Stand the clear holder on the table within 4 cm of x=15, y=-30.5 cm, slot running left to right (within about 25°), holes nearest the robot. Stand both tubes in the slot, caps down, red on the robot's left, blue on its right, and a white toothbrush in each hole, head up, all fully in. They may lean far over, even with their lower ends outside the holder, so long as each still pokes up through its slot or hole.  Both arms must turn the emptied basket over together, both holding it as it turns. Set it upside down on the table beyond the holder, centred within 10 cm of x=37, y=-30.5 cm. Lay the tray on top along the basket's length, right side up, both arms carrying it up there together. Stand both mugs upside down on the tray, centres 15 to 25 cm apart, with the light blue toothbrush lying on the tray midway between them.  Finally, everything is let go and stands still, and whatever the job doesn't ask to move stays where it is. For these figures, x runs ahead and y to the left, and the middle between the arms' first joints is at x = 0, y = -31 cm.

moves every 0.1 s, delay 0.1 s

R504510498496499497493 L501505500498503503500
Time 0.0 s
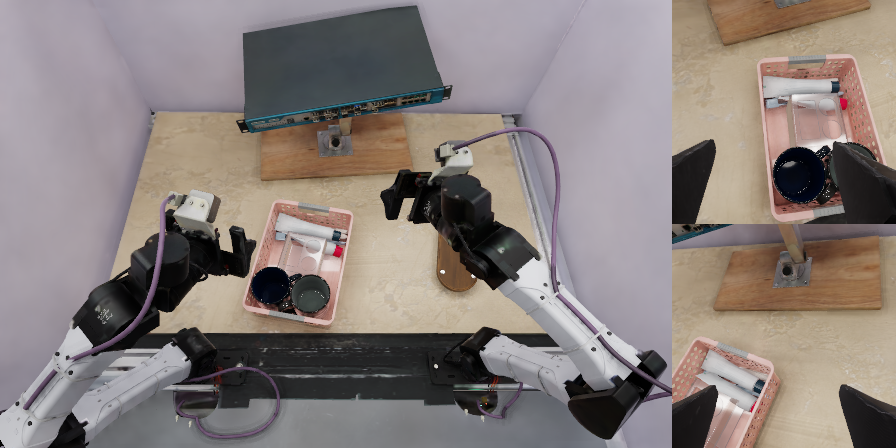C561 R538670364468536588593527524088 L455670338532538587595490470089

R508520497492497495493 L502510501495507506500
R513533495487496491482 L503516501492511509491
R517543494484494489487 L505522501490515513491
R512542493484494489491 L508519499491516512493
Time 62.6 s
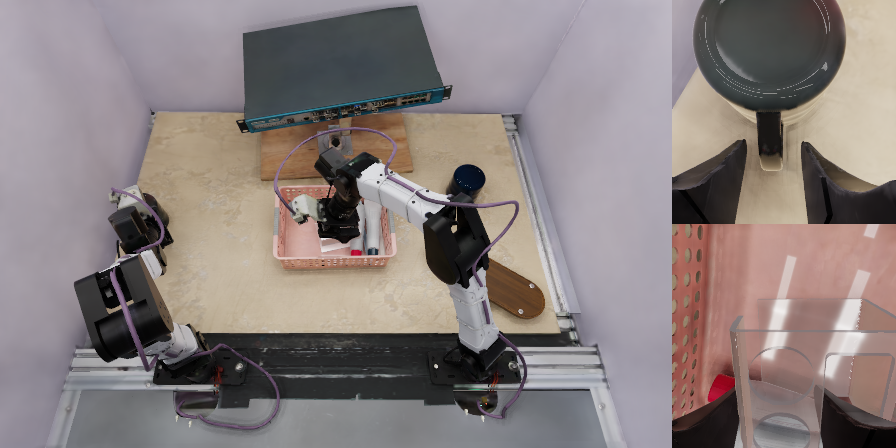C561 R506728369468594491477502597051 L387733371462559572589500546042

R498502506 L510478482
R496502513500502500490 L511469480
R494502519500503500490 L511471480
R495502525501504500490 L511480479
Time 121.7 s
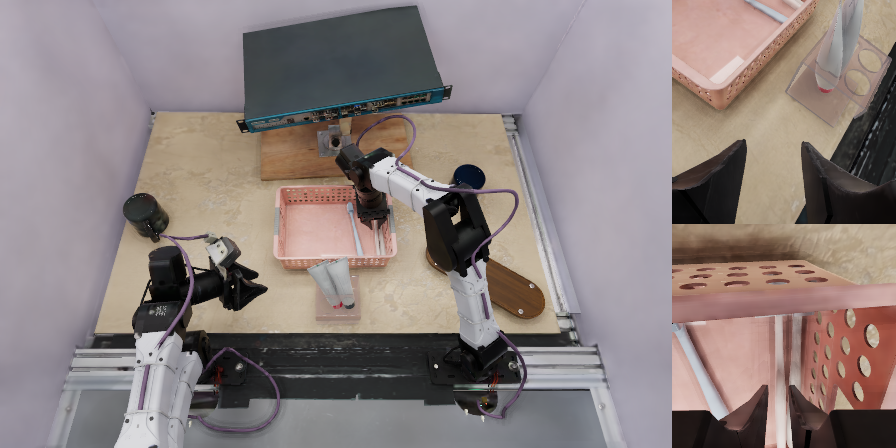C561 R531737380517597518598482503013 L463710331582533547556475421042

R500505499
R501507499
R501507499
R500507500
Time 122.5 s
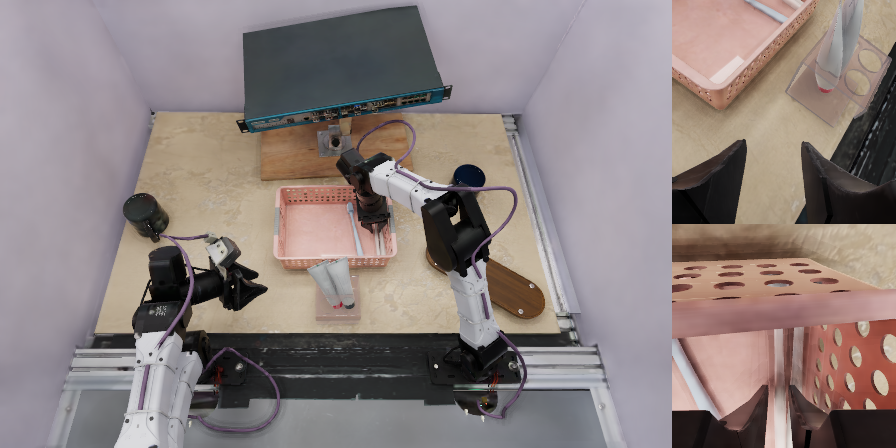C561 R531740379517597518598482503013 L463710331582533547556475421042

R501510499
R501509499
R502506498
R502506498500501500487
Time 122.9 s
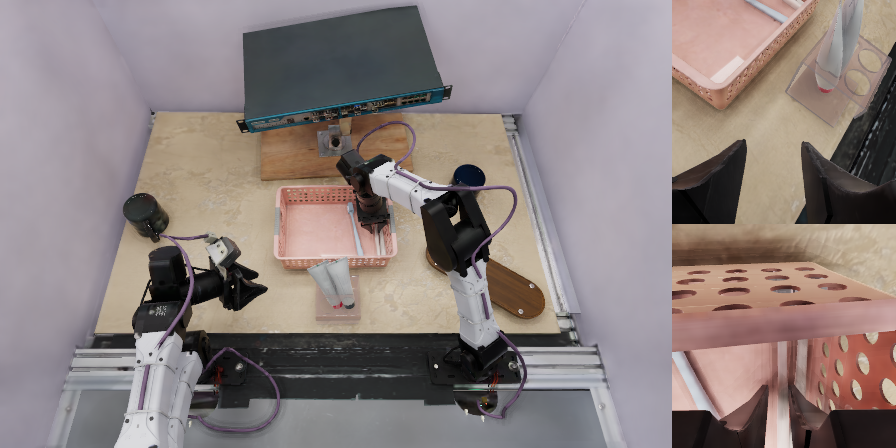C561 R531741380517597519598482503013 L463710331582533547556475421042

R502506498500501500487
R502506498499501499493
R502505498499501499494
R502505498499501499494
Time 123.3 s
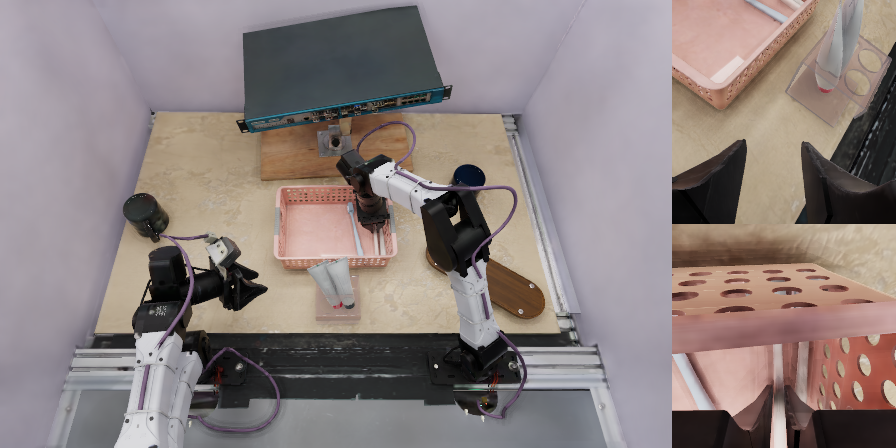C561 R531741380516597519598483503007 L463710331582533547556475421042

R502505498
R502505498
R502505498
R498494500
R494483502
R491465502503501499494
R487448503507501500494
R486428502513501502494
R483411501518500503494
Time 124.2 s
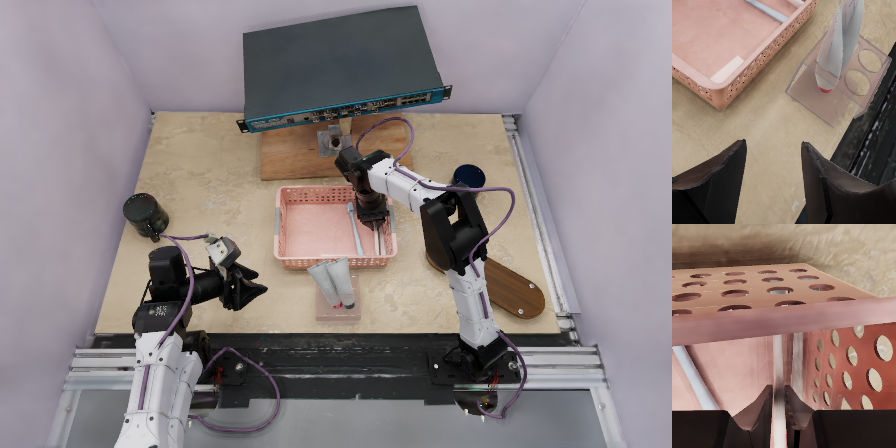C561 R531738380519596518598480502007 L463710331582533547556475421042

R484420501516500504494
R486417499518497507494
R490423494518494508494
R494433487517488511494
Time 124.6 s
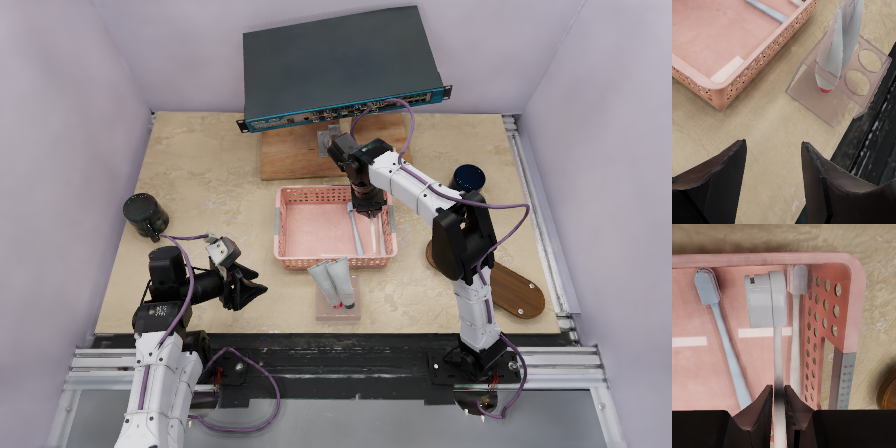C561 R527721381517594531598482501007 L463710331582533547556475421042

R494439481517482513494
R494449480516478515494
R489455484516475517494
R483459485515473519494
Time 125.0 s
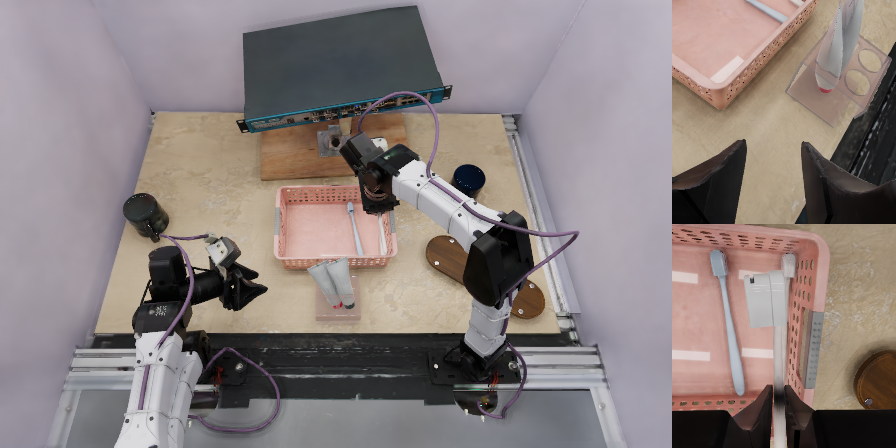C561 R530708374506590543599488512007 L463710331582533547556475421042

R481460485515472520494
R479458484516472520494
R479457483516471521494
R479457480516471521494
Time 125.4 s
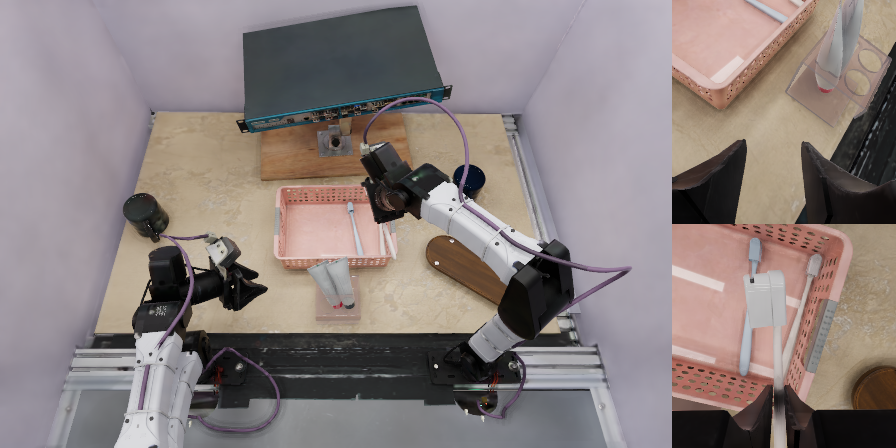C561 R530702368485585550594497533007 L463710331582533547556475421042

R479458477516471521494
R479460474516471521494
R479461472516471521494
R478462468516471521494
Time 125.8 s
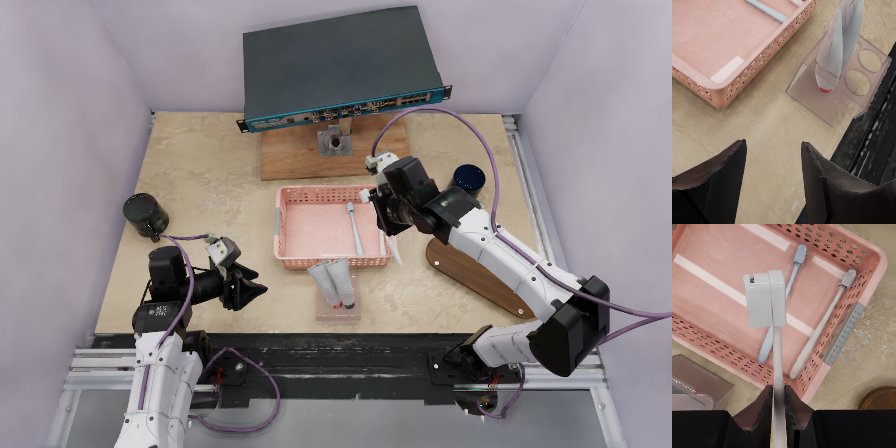C561 R528697359462577552584505554007 L463710331582533547556475421042

R477462465516471521494
R476463461516470521494
R475464457517470521494
R475465454516470521494
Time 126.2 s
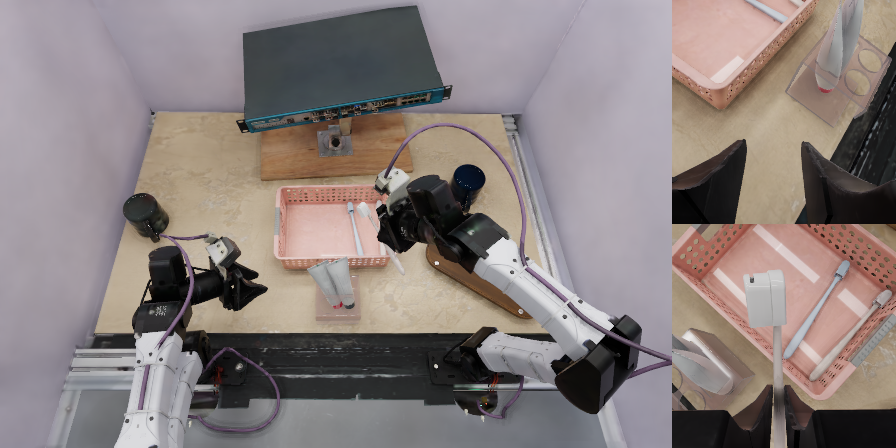C561 R527693350442566548570510571007 L463710331582533547556475421042

R474465451516469521494
R474463450516468521494
R475464449516468521494
R475465449516468521494
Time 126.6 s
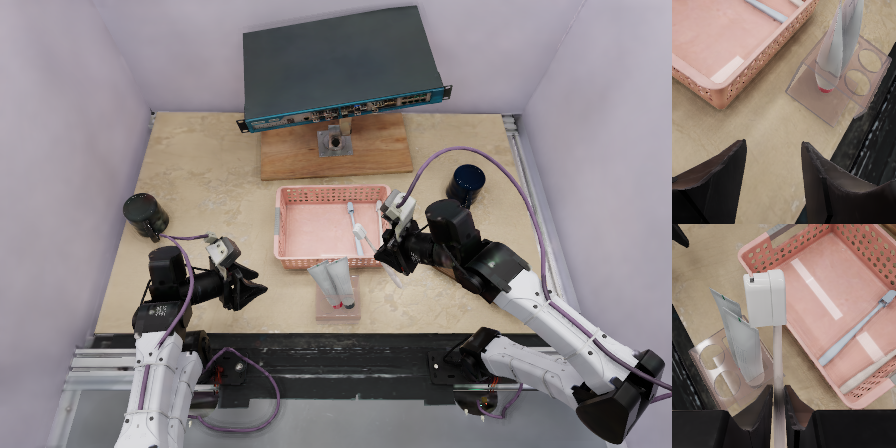C561 R524690337424552539551510586007 L463710331582533547556475421042

R475466449516469521494
R473467453516469521494
R471468456516469521494
R467470463516469521494
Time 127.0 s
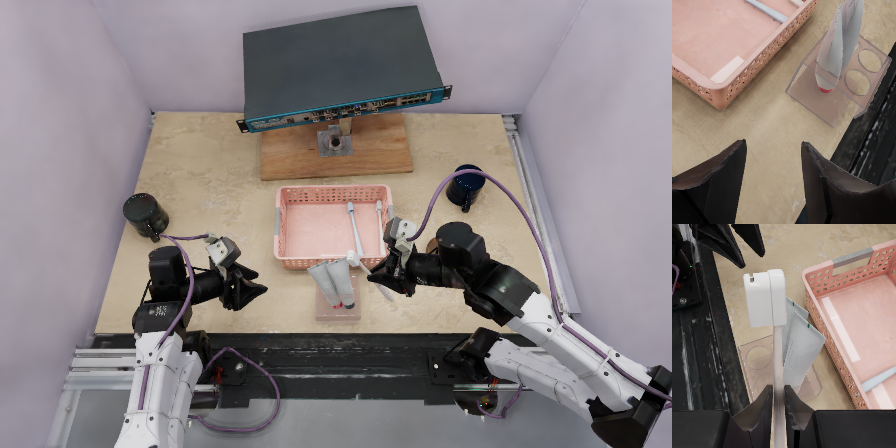C561 R519687324411538523528506596007 L463710331582533547556475421042

R464471467516469522494
R459472474517469523494
R455472479518469523494
R456479484517471522494
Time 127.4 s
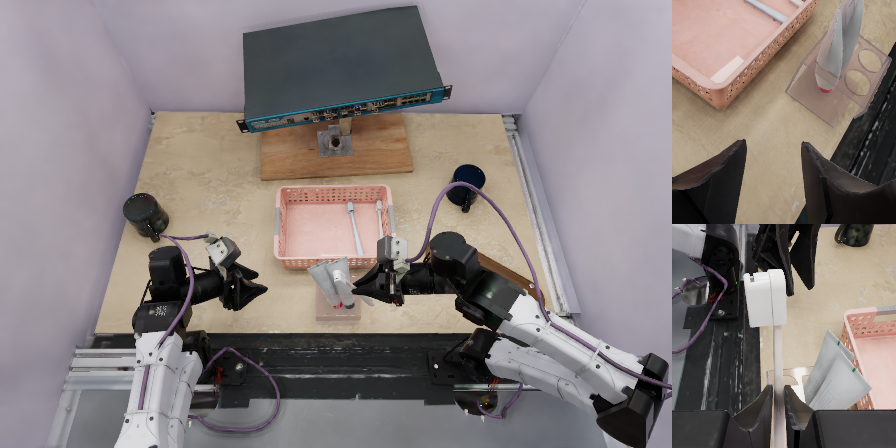C561 R510687318403525505505500600007 L463710331582533547556475421042

R461479485516473522494
R469478485515476521494
R476471484515480521494
R483472484514483518494
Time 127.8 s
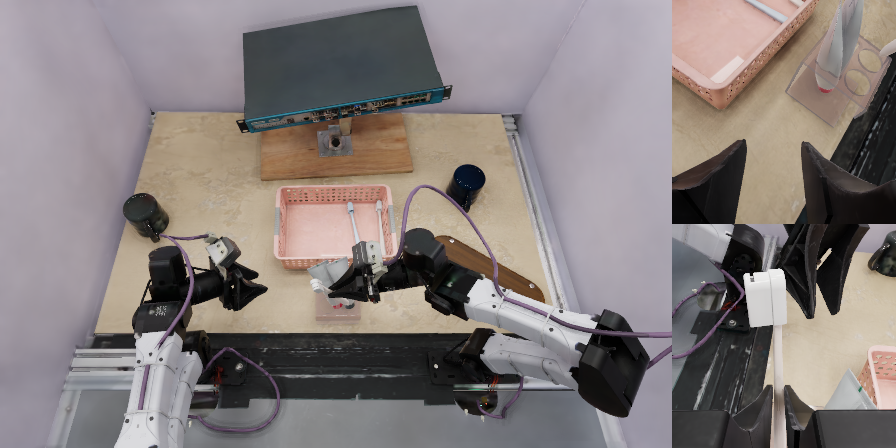C561 R499693318402518489488495599007 L463710331582533547556475421042

R490478484511487515494
R494483485509489512494
R495487486507490510494
R495488487507491509494
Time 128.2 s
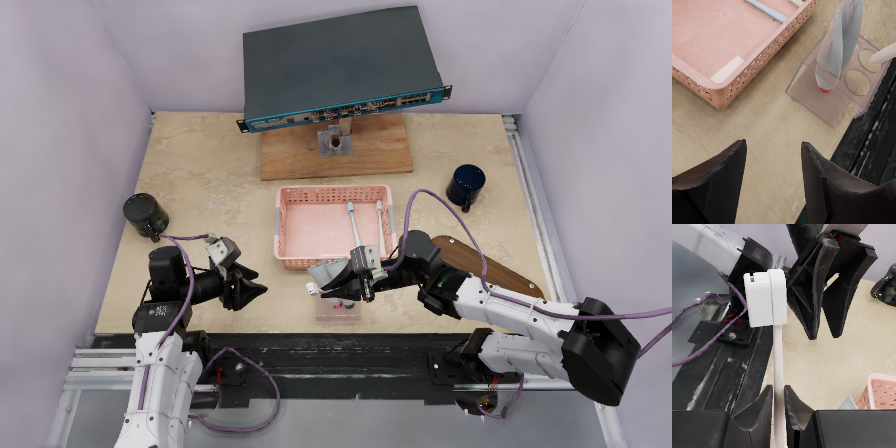C561 R496692318402511484482488598007 L463710331582533547556475421042

R496489487506491508494
R496489487506491508494
R497487487506492508494
R497485487506492507494
